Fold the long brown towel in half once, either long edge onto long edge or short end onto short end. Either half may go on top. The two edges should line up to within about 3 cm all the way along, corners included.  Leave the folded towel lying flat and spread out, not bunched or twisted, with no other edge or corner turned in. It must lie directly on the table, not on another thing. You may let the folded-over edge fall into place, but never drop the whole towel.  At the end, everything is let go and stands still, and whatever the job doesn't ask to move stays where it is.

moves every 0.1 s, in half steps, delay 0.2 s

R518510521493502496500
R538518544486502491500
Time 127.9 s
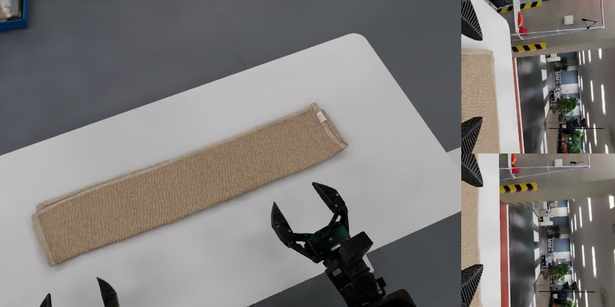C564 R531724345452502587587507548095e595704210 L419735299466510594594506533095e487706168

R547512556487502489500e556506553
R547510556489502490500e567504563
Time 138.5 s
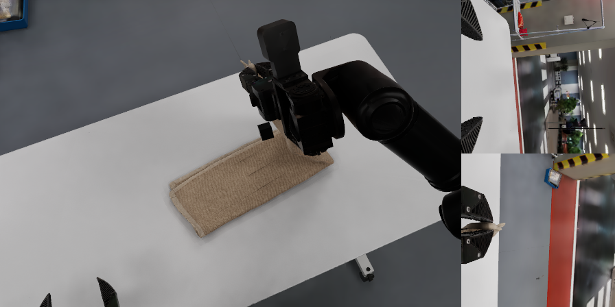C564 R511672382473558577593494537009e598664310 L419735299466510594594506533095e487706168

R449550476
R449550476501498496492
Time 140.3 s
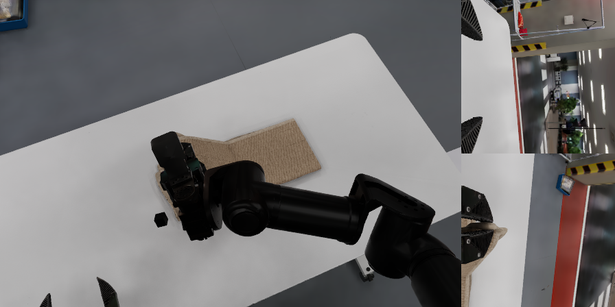C564 R469723365476557579592487537009e568683301 L419735299466510594594506533095e487706168

R477572486499502496492
R479570487
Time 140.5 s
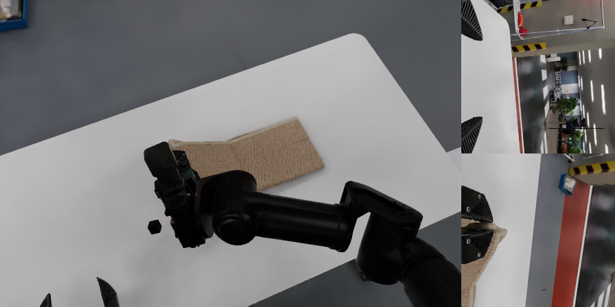C564 R466730364477557579592486537009e564684299 L419735299466510594594506533095e487706168

R485546489
R492538493
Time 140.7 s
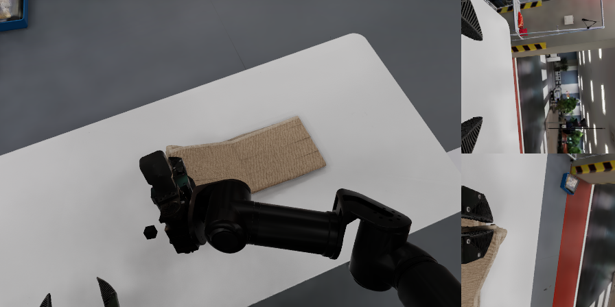C564 R464736363478557579592485537009e561686297 L419735299466510594594506533095e487706168

R493534496
R492538491499500497492
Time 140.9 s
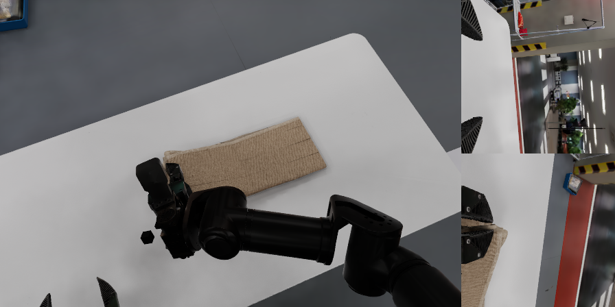C564 R462740362479558579592484536009e558687295 L419735299466510594594506533095e487706168

R494530494
R494524494
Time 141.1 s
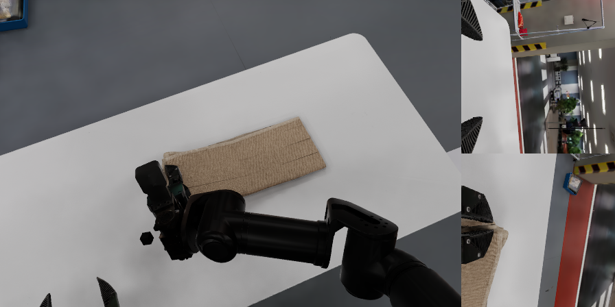C564 R461744362479558579592484536009e557687294 L419735299466510594594506533095e487706168

R494522494e493494502
R494522492e492494504
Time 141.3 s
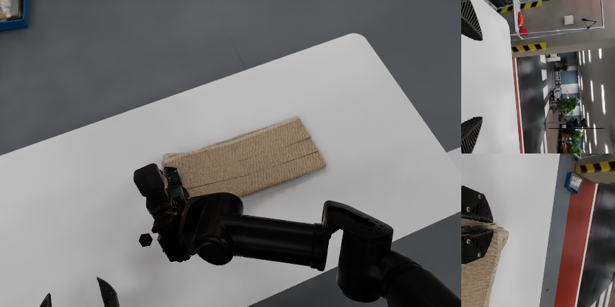C564 R461746362479557579592483536009e555687293 L419735299466510594594506533095e487706168

R496520494501498498492
R494520492
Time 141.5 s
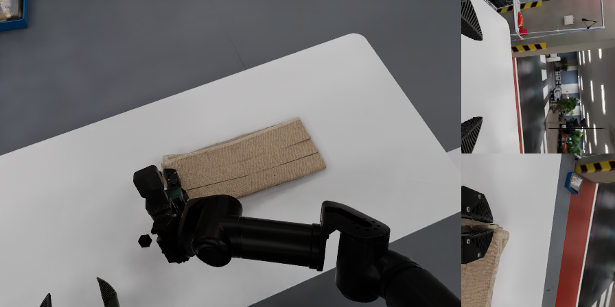C564 R460747361479558579592483536009e554687293 L419735299466510594594506533095e487706168

R494518492
R496514492
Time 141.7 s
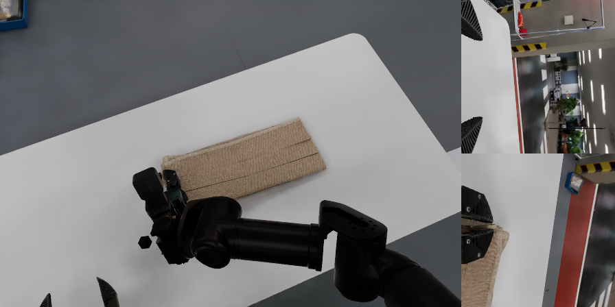C564 R460749361480557579592483536009e553687293 L419735299466510594594506533095e487706168

R498510493
R498506493
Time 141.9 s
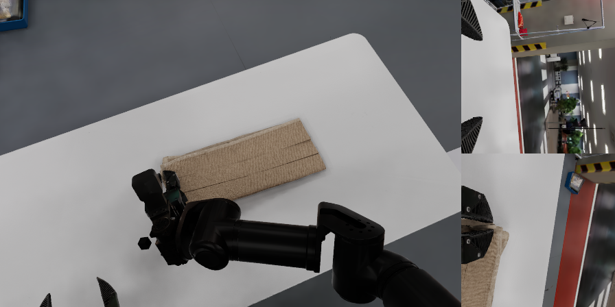C564 R459750361480557580592482536009e553687292 L419735299466510594594506533095e487706168

R500506494
R500506494
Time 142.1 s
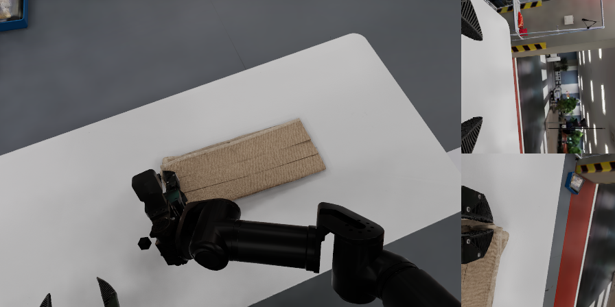C564 R459750361480557580592482536009e553687292 L419735299466510594594506533095e487706168

R499506496
R499504497
hold
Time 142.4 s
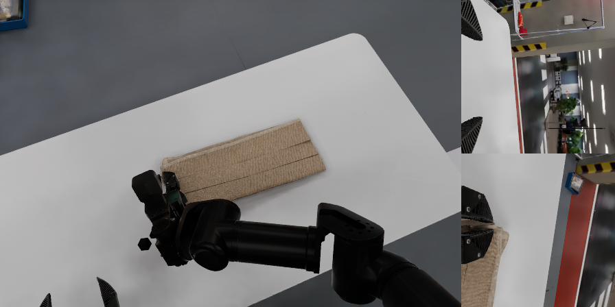C564 R459750361479557579591482536009e553687292 L419735299466510594594506533095e487706168

hold
hold
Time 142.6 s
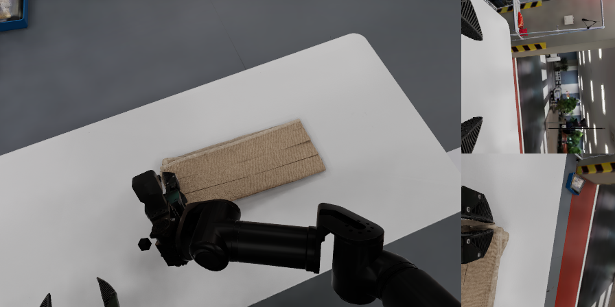C564 R459751361479558579591483537009e553687292 L419735299466510594594506533095e487706168

R501500498500500500522
R501500498500500500522
R501498503500500500518
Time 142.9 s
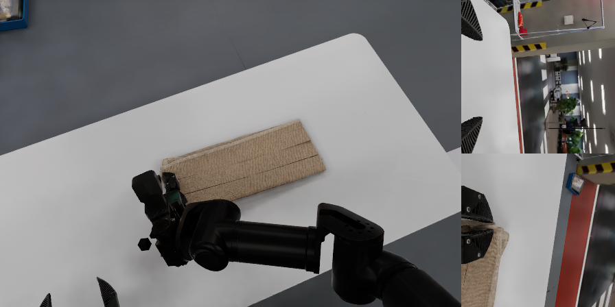C564 R459751360479558579591483537010e553687292 L419735299466510594594506533095e487706168

R501496504502500501508
R501496504
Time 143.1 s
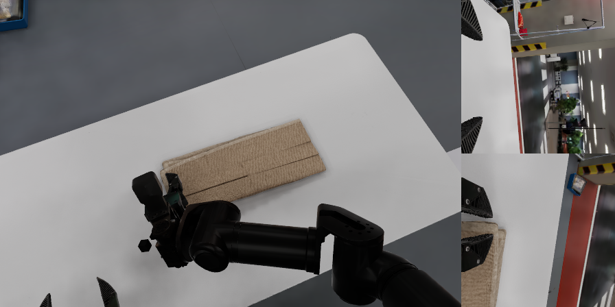C564 R459752360479558579591483537025e553687292 L419735299466510594594506533095e487706168

R501496504
hold
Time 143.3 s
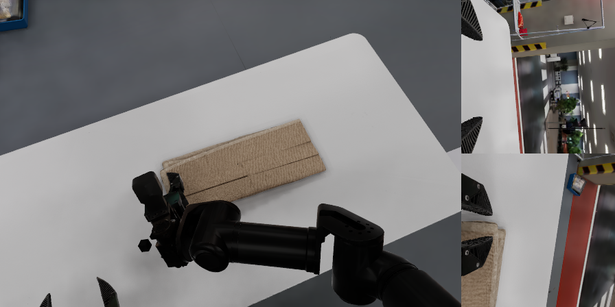C564 R459751360479558579591483537029e553687292 L419735299466510594594506533095e487706168

hold
R508462484500500500518
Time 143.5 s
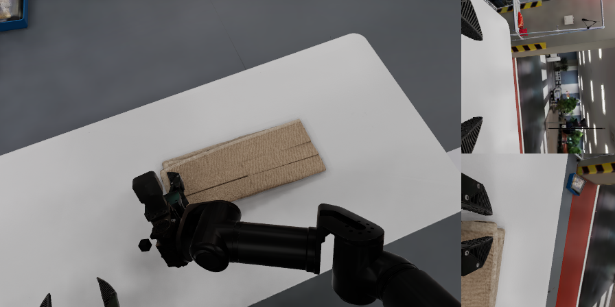C564 R459751360479558579591483537030e553687292 L419735299466510594594506533095e487706168

R515428467500500500518
R526414460501498509531
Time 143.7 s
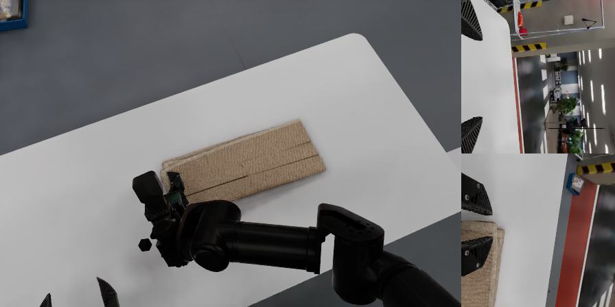C564 R460750360480558579591483536032e554687292 L419735299466510594594506533095e487706168

R539420460502498513523
R560438459501498517530
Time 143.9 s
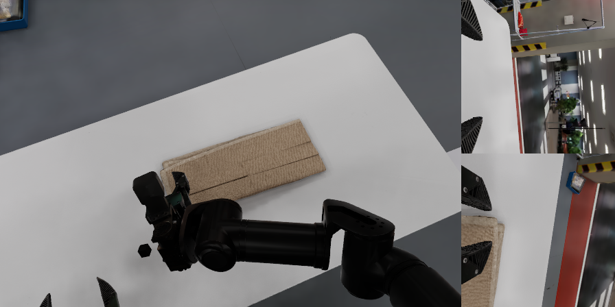C564 R462742356479557579592483536046e559687295 L419735299466510594594506533095e487706168

R563442458502498520521
R572448461502498520529
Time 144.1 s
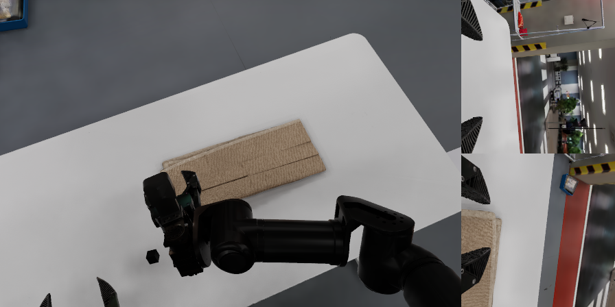C564 R467734353476555580592487536063e567688296 L419735299466510594594506533095e487706168

R568446460503498522521
R544470475502500513514e561514483
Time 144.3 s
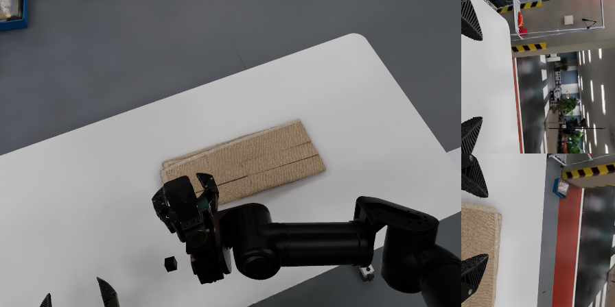C564 R474728349472553580593493537078e578689297 L419735299466510594594506533095e487706168

R513494487499500504506e518512485
R499502496
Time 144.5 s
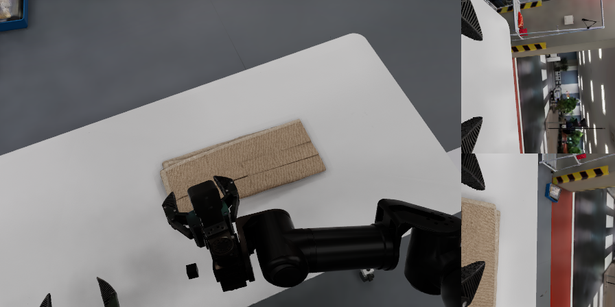C564 R480723346468550581593499537092e586690296 L419735299466510594594506533095e487706168

hold
hold
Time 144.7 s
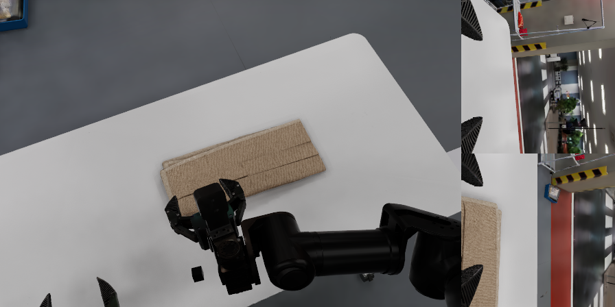C564 R481723345468550581593500537096e588691295 L419735299466510594594506533095e487706168

hold
hold
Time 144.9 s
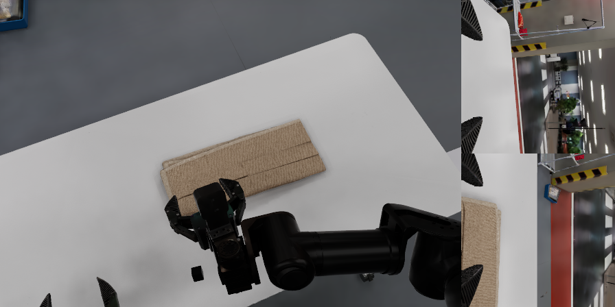C564 R481723345468550581593500537096e588691295 L419735299466510594594506533095e487706168

hold
hold
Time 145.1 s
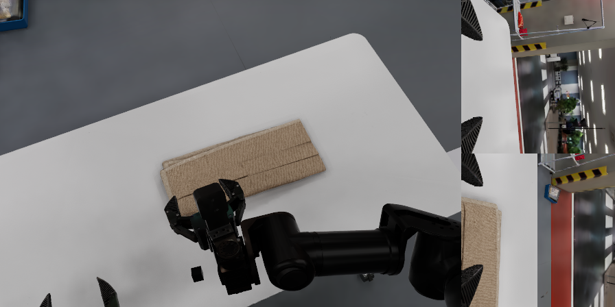C564 R481723345468550581593500537096e588691295 L419735299466510594594506533095e487706168

hold
hold
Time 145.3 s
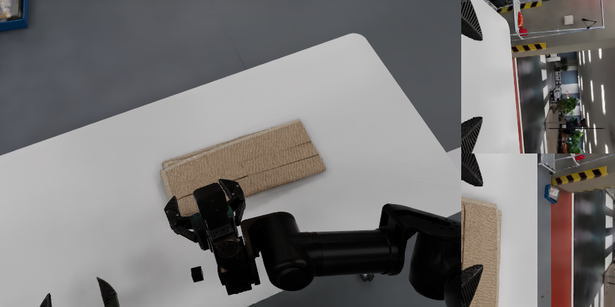C564 R481723345468550581593500537096e588691295 L419735299466510594594506533095e487706168

hold
hold
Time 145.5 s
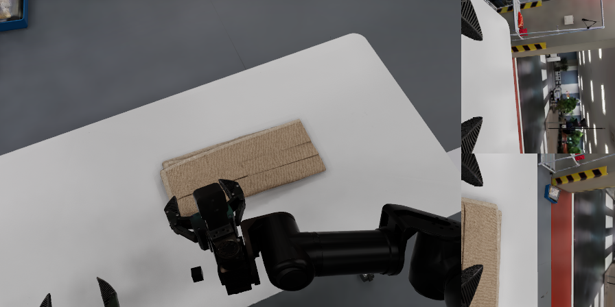C564 R481723345468550580593500537096e588691295 L419735299466510594594506533095e487706168

hold
hold
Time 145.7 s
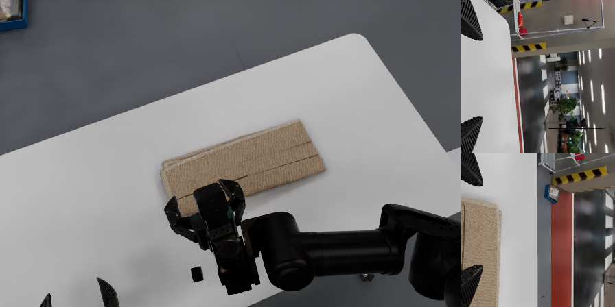C564 R481723345468550580593500537096e588691295 L419735299466510594594506533095e487706168

hold
hold
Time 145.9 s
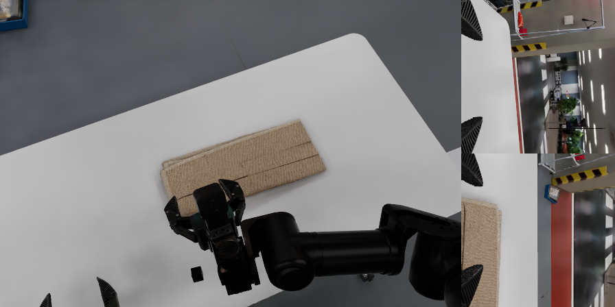C564 R481723345468550581593500537096e588691295 L419735299466510594594506533095e487706168

done
